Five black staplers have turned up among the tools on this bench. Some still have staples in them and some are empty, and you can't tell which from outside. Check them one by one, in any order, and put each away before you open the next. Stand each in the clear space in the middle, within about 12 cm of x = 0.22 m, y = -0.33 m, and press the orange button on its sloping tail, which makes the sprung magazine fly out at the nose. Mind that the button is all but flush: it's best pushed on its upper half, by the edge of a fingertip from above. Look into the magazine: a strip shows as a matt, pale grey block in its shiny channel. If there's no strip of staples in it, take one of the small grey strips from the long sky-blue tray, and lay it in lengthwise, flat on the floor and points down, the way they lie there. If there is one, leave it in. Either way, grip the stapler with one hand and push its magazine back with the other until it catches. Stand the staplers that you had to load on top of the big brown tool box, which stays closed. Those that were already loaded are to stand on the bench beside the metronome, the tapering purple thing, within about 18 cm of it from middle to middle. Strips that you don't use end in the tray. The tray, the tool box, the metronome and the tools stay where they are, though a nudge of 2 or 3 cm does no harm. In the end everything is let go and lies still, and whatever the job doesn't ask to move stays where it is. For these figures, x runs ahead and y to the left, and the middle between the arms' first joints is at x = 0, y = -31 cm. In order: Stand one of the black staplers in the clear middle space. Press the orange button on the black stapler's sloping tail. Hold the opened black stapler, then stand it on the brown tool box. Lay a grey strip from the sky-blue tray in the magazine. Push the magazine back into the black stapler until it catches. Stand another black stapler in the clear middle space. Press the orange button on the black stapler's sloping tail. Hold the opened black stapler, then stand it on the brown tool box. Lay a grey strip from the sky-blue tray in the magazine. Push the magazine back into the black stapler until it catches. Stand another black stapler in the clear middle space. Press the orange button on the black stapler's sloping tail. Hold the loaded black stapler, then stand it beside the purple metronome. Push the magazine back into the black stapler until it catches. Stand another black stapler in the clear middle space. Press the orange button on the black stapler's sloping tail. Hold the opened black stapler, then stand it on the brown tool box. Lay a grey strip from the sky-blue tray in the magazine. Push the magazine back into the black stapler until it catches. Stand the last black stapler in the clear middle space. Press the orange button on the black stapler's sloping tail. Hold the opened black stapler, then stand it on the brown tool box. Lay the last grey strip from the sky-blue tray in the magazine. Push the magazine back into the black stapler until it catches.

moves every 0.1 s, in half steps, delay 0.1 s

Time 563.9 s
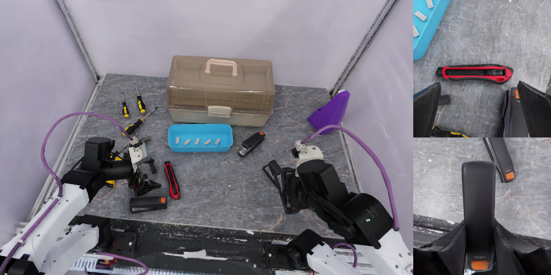C556 R560662315491574566599499514029 L464681337585542531534499406088

R426466535510478503490
R436464536515482507490
R424464539515478509490
R417464540515472511490
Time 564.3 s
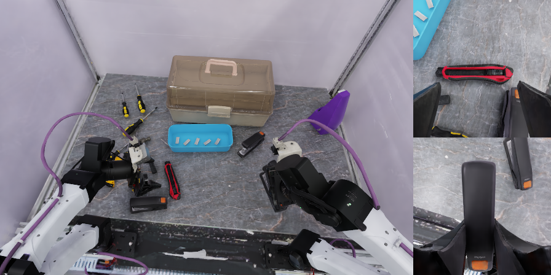C556 R551663318486576563597498525029 L464681337585542531534499406088

R416466536515470509490
R404472539513464509490
R400474539513462511490
R392476539513458511490
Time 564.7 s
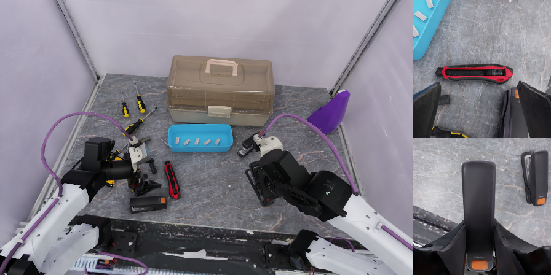C556 R541665322479577560593497536029 L464681337585542531534499406088

R391480542515458513490
R389488542515456515490
R389492542513458515490
R412488534513466515490
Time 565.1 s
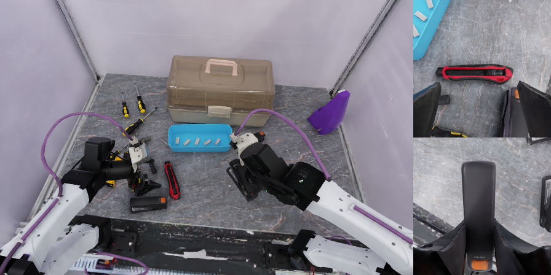C556 R528668326469577555586498551029 L464681337585542531534499406088

R420504530513468511490
R424516529513470511490
R420536532511470509490
R434532525509476507490
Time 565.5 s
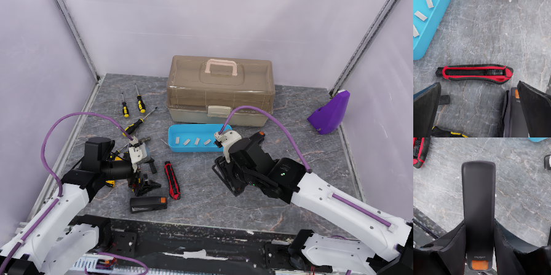C556 R519672331461576552580500560029 L464681337585542531534499406088

R436532524509476509490
R434530527513478513490
R430542533513478513490
R442534526511480511490
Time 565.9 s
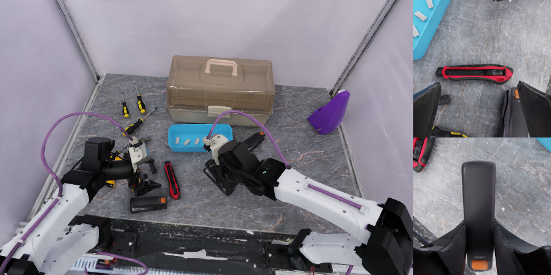C556 R513682334458576548575500566029 L464681337585542531534499406088

R447536522511482511490
R451530521513484513490
R455534521513486513490
R461536517511488511490
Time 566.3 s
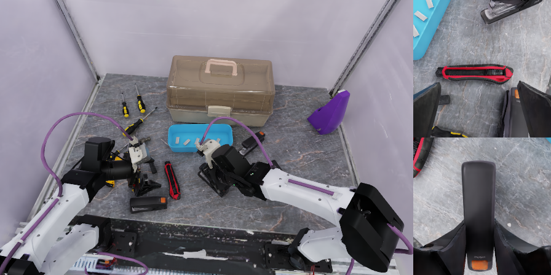C556 R509693336455576546572500569029 L464681337585542531534499406088

R463518515511488511490
R465506514511490513490
R467498514513490511490
R473500512511492511490
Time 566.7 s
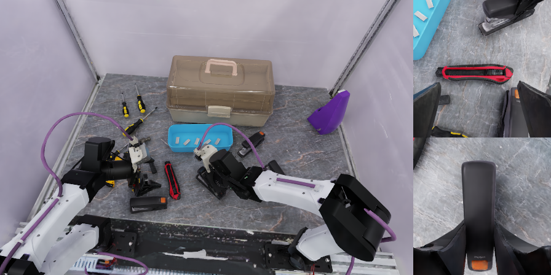C556 R507700337454576546571500571029 L464681337585542531534499406088

R476504508509492507490
R478504505509492507490
R478502505509492507490
R482506503506492506490
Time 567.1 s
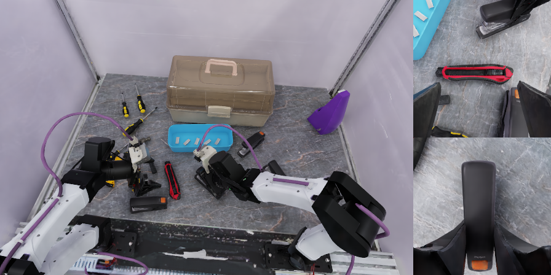C556 R506702338453574547571500571029 L464681337585542531534499406088

R486508501506492504490
R488506499504492504490
R490502497504492502490
R492504495502492500490
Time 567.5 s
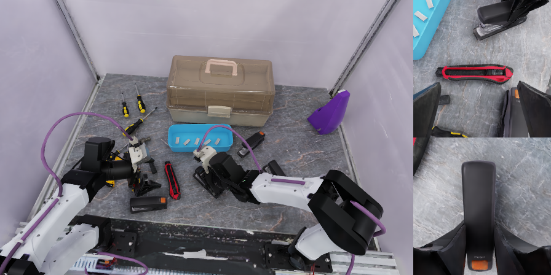C556 R505703339451572549571500571029 L464681337585542531534499406088

R494504494502492500490
R494504494500492500490
R493504492500492500490
R495504492500494498490
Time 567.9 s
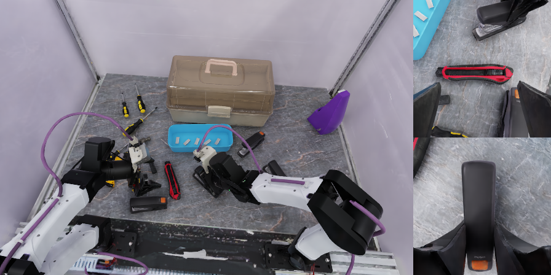C556 R504703339450572549570500571029 L464681337585542531534499406088

R495504492
R497504492
R500504494
R500504494
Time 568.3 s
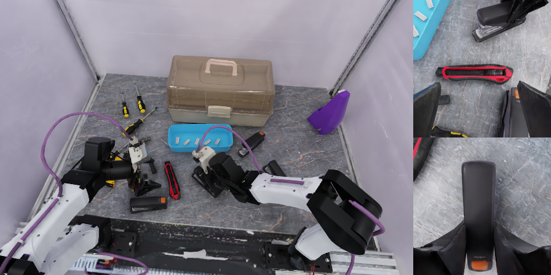C556 R504703339449571549569499573029 L464681337585542531534499406088

R502504496
R502504496
R502504496
R502504496
R502504496
R502504496
R502504496
R502504496
R502504496
R502504496498500500532 L500504500500500500460
R502504496498500500532 L500508500500500500460
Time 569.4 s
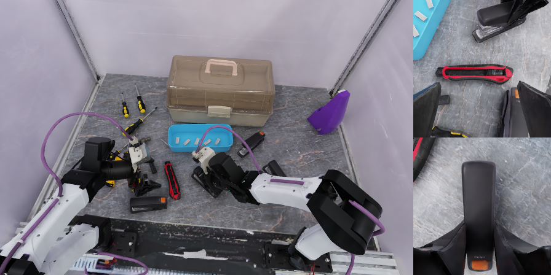C556 R504703339449571548568499573029 L464681337585542531534499406083

R502504496498500500530 L498512500500500500460
R502494506 L498514500500500500460
R510464503504504504500 L498518502500500500460
R520438495504504504500 L498520502502500500470
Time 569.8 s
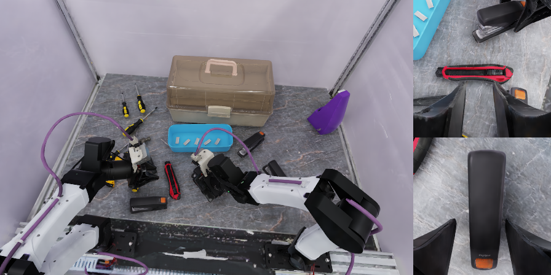C556 R504705336450574545567500574060 L464681337585542531534499406019

R529420486509504507500 L498524502502500500491
R531416484513504513500 L498524500
R531432484513504513500 L498526498
R525464486506504506500 L498520498
